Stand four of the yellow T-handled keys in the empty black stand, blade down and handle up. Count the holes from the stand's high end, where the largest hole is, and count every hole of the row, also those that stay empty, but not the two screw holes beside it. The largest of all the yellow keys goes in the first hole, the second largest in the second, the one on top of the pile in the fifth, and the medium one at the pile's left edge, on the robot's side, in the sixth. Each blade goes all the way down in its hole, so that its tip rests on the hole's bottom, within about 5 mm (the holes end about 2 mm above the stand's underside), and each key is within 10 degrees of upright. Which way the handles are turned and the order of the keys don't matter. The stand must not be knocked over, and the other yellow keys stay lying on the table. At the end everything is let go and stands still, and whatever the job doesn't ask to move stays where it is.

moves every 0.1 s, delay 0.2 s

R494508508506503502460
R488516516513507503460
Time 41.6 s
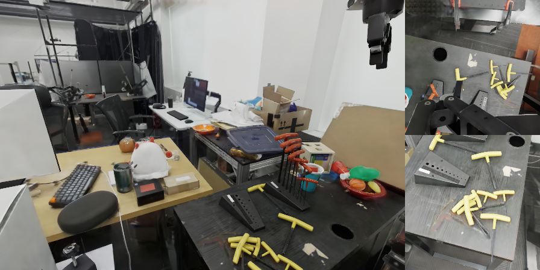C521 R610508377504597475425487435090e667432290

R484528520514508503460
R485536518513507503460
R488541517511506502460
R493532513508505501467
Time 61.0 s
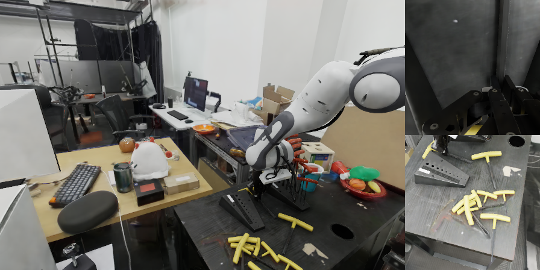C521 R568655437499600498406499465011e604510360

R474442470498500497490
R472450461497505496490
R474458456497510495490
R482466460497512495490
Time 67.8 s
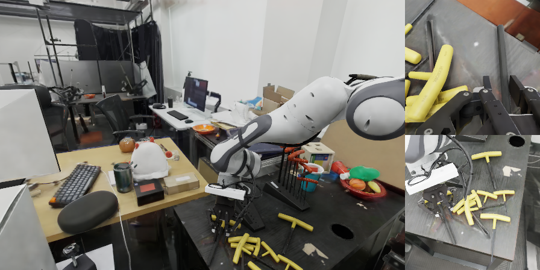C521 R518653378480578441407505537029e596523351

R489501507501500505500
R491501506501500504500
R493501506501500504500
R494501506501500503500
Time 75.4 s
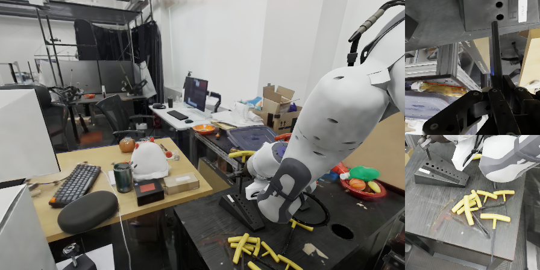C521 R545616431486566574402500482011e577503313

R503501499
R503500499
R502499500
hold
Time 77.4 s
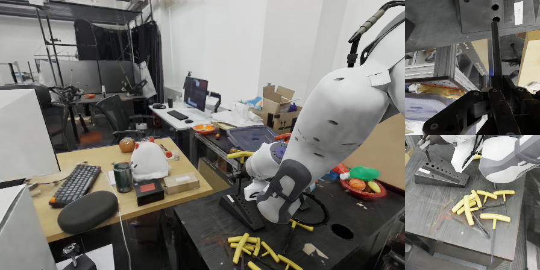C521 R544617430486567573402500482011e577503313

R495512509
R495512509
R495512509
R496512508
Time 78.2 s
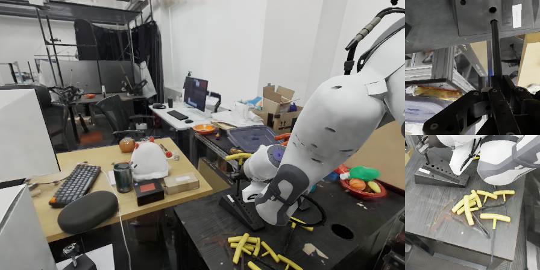C521 R542620431486567573402500481011e576506313

R498509507
R498509507
R498508506
R499506505
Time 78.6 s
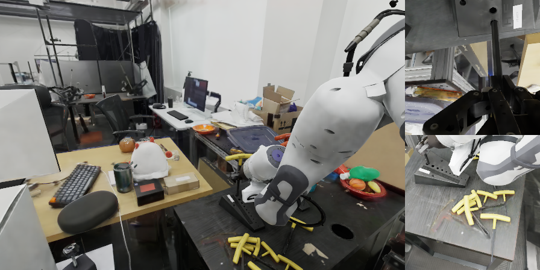C521 R542620432486567573402500481011e576507313

R499504502
R500503500
R500502499
hold
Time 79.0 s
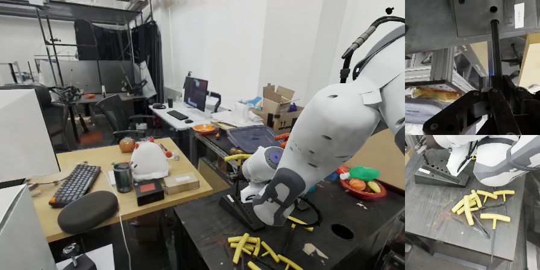C521 R542622433486566574402500482011e576510314

R500498498
R500497498
R501502498
R501506498
R501510497
R501515497
R501513497
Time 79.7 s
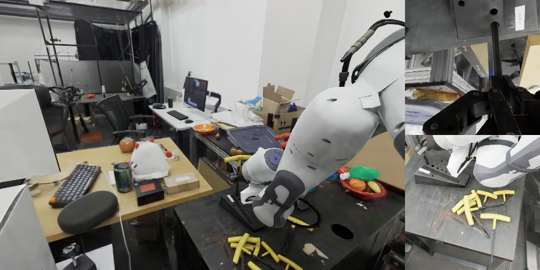C521 R542623433486566574402500482011e576511314

R501514498
R501513498
R500513498
R500513498
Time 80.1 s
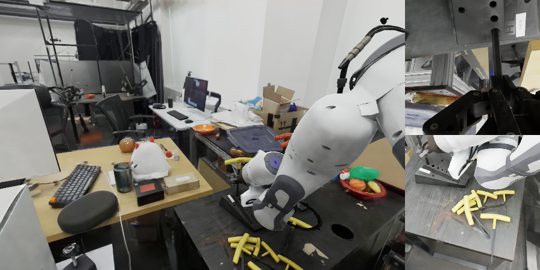C521 R542626433487566574402501482011e576513314

R500513498
R500514498
R500511498
R500508498
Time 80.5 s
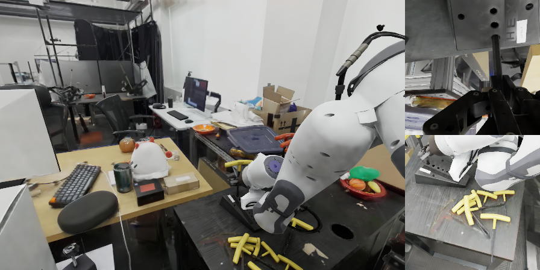C521 R542628433487566574402501482011e576516314

R500505499
R500503499
R500503499
R500503499
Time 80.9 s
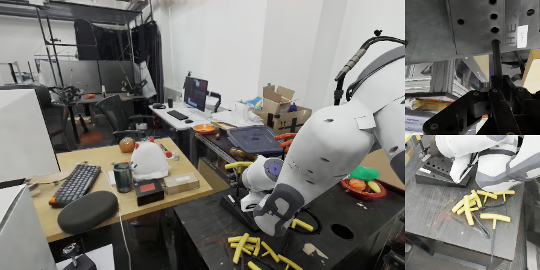C521 R543630433487566574402501482011e576517314

R500503499
R500502499
hold
hold
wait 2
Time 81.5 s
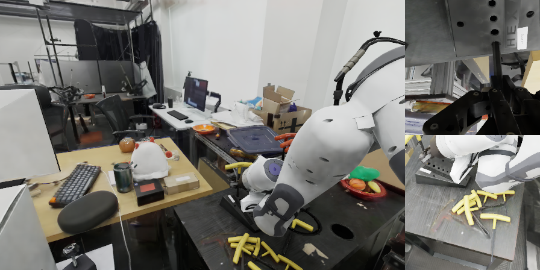C521 R543631432487567573402500482011e576517314

hold
R499499500500500501514
R499499500500500501512
R499499500500500501512
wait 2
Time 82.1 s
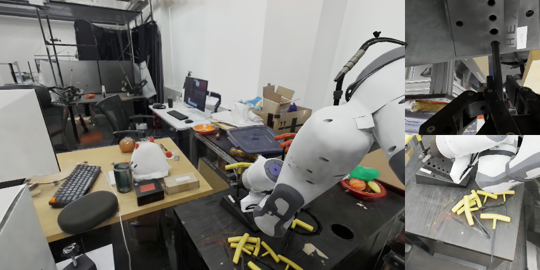C521 R542631432486566574402500482022e577517314

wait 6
R502495489
R504491478
R508490472496507500500
R512490468492515500500
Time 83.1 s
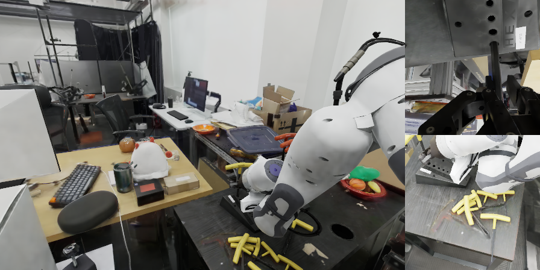C521 R542631432486566574402499482023e576517314

R516492465487520501500
R518493464485523501500
R524494465483523501500
R529496465482523502500
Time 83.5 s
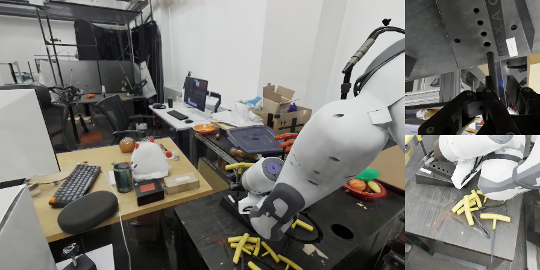C521 R543630424492571570400495494023e575513308

R534499464481522502500
R536501462480522503500
R537505458478521504500
R536508454476520505500
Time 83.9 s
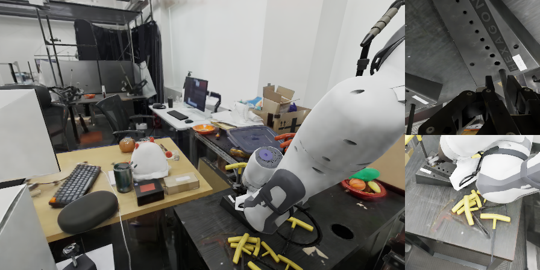C521 R548631416502580559401492514023e575506303

R537509454475518507500
R537509455474517508500
R536508456473514509500
R535507457472512509500
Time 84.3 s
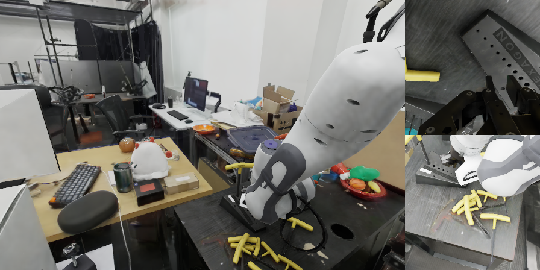C521 R558636404507592539407492536023e578494309

R533506459472510510500
R532506460472509511500
R524503469479505508500
R522503471480504508500
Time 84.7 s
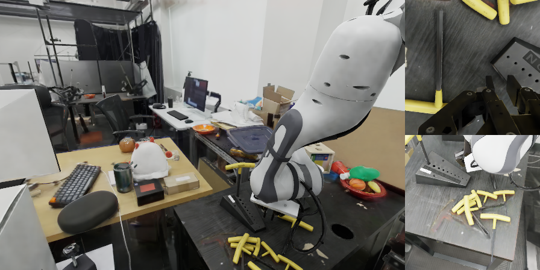C521 R567640394501599515414493550023e585484325

R520504471481504508500
R518506471482503507500
R519506473482503507500
R518506476483502508500
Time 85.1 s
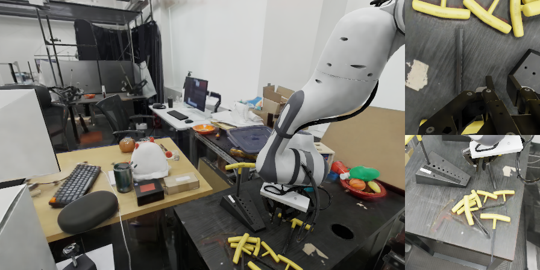C521 R571641388492600497417495556023e594479338

R517505477483502508500
R515504480486502506500
R513503481485502507500
R511504481484501508500
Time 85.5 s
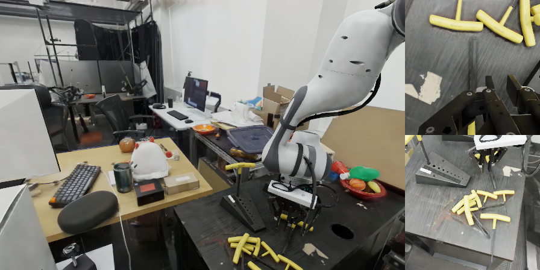C521 R574643384484597484419496558023e600478345

R510504481483501509500
R510505485480501511500
R509506487477501513500
R509508489482501510500
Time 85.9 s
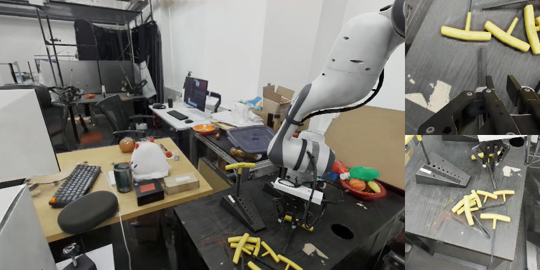C521 R576643381476593471419498559023e605478351

R509510491488500505500
R508512490493499501500
R505511486495498499500
R504511485496498498500
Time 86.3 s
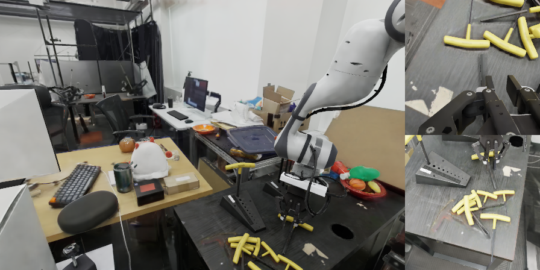C521 R577642381465584460421496561023e611480357

R506510486496498498500
R508509490496499498500
R507507495497500498500
R506504500
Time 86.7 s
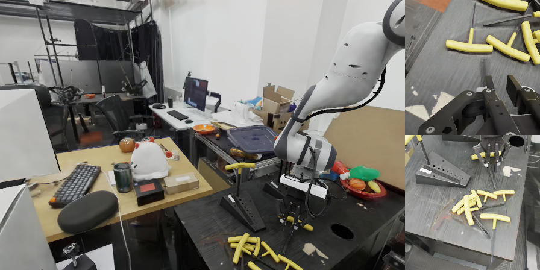C521 R577643378465583457420497560023e611481358

R503501502
R501498502
R499498501
R499498500
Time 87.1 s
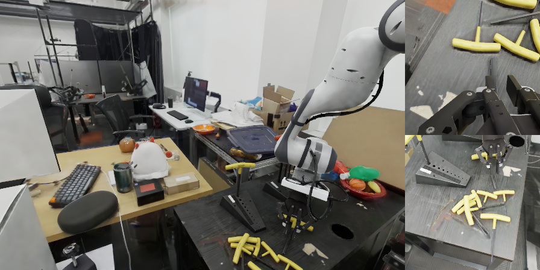C521 R578645377466583455420499560023e610483358

R500498499
R500498499
R501498500
R501498500
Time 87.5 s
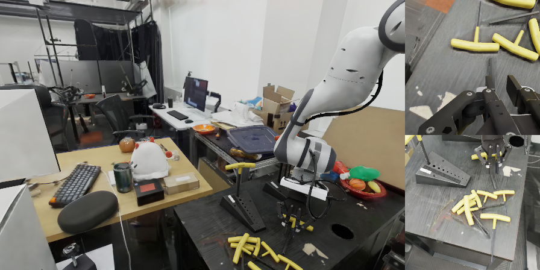C521 R578645378466583455420500560023e610483358

R501498500
R501498499
R500498499
R500498499
R500498499
R500498499
R500498499
R500498499
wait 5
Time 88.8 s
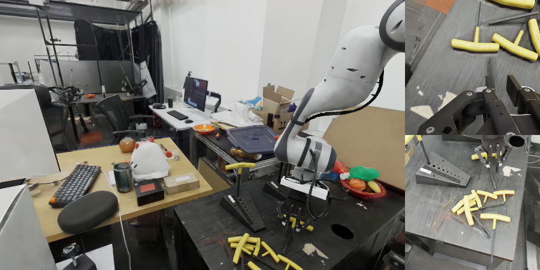C521 R578644378466583455420500560023e610483357

hold
R501509502
R501516503
R502521505
R501521505
R500523507
R499522508
R498522508
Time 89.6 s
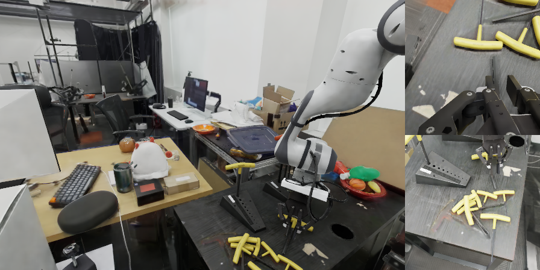C521 R579646377467583455420501561023e610484358

R498520507
R498520507
R498520507
R498518507
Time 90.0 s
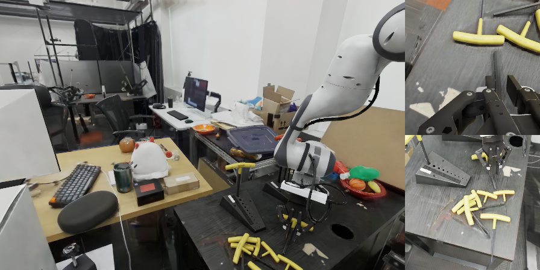C521 R580649378467583455421502561023e610487359

R498518506
R497517506
R497515505
R497513505
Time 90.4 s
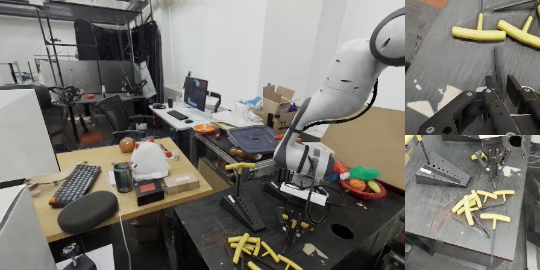C521 R580651378467583455421502561023e609489360

R497512505
R497511505
R497511504
R497510504
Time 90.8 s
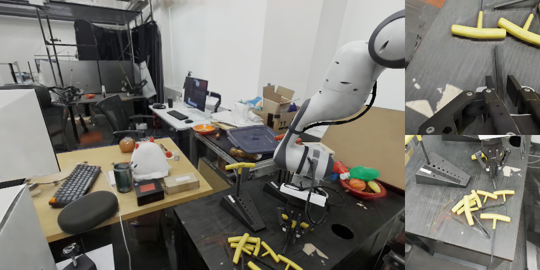C521 R580652379467583455421502561023e609490360

R498508503
R499505502
R499502502
R500500500
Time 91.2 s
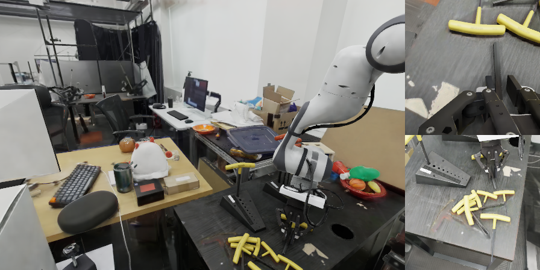C521 R580655379466583455420501560023e610492361

hold
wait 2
R500500500500500500478
R500500500500500500478
R501500499500500500482
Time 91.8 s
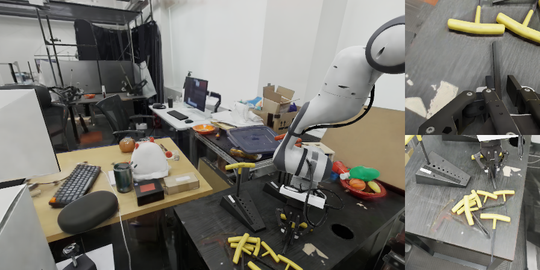C521 R580655380466582455420500560021e610493361

R501500499500500500492
R501500499500500500494
R501500499500500500494
R501500499500500500494
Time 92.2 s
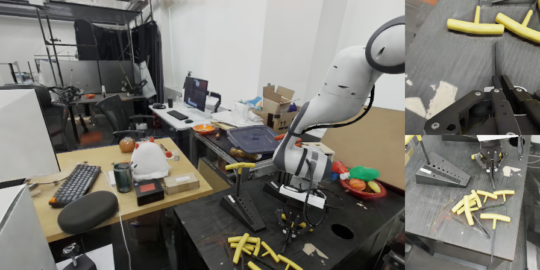C521 R579655380466582455420500560007e610492361

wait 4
R501493499
R501486499
R500472502506496497494
R499458505513492494494
R496447510519488491494
R493439511522486490494
R492438513523486489494
R493441515523487489494
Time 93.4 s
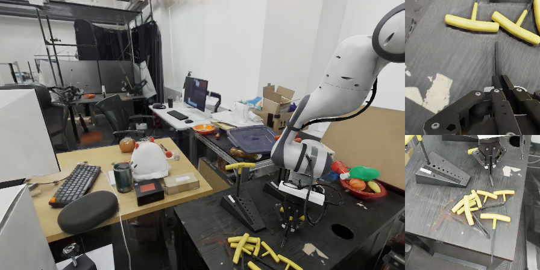C521 R578649383472588463416496554007e608486357

R495446518523488490494
R495450521524489491494
R494455523524490492494
R493458524524490493494
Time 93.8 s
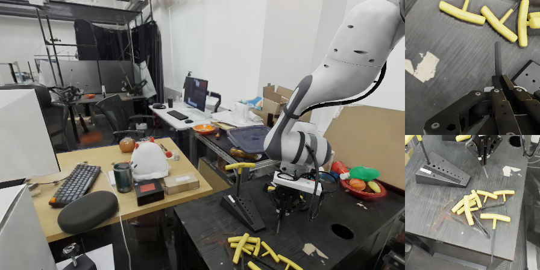C521 R574635390484597482408492539007e602474344

R490462524525490493494
R489465524525491494494
R487469523525491495494
R486471523525491495494
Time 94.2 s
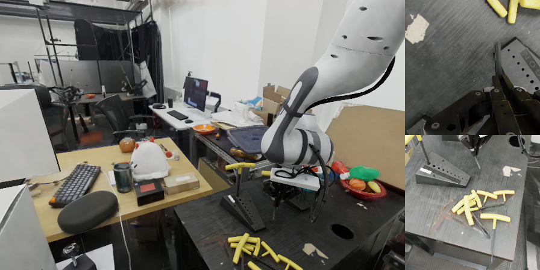C521 R571626398492599506404490526007e599469335

R486476524525490495494
R486480525526490496494
R485486525527490496494
R485490524527490496494
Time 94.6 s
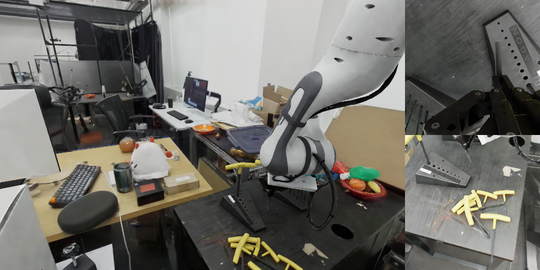C521 R566620404494595530401490513007e594470328

R482494522527490497494
R479497522527489498494
R476500522527489499494
R475503522527489499494e471558478
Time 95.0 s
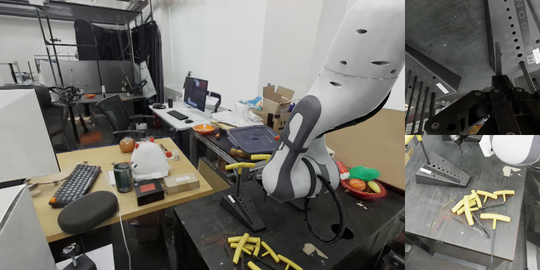C521 R564617410495585553400494500007e588477324

R474506520527489500494e464574449
R472507520528488500494
R470508519522490501494
R467508517516492502494
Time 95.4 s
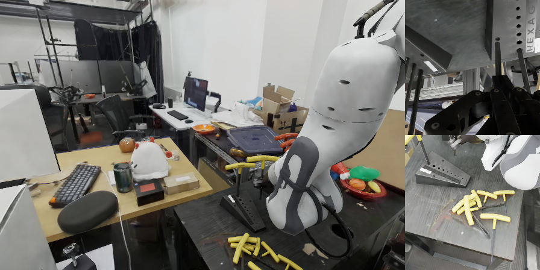C521 R562620415492571570401498490007e581492319

R467507516510494503494e493551468
R470503518506497503494e497536481
R474500518503498503494
R477500514501499502494
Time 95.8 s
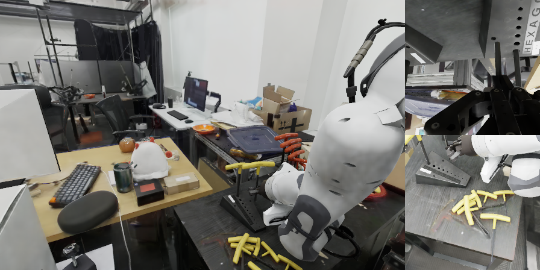C521 R558625417488561578401502484007e575510305

R479499510e500513491
R480499508e500512490
R481499507
R483498505
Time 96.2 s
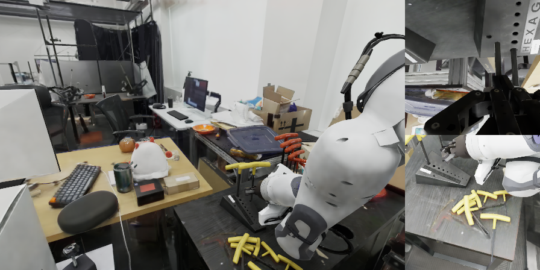C521 R555627421487559580402501483007e575517304

R483498504
R484497504
R485495504
R486494503
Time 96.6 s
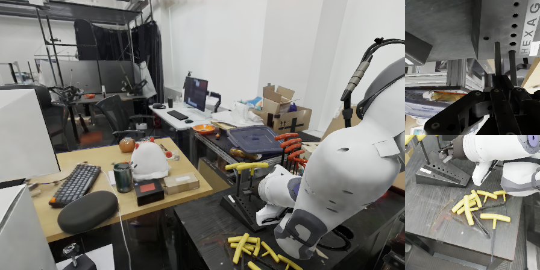C521 R553629422487559580402501483007e575519303

R487493503
R487493502
R489493501
R492496500
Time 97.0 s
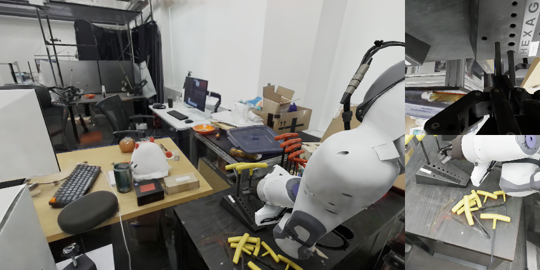C521 R552629423486559580402501482007e575520303

R497498499
hold
R502501500
R502501501
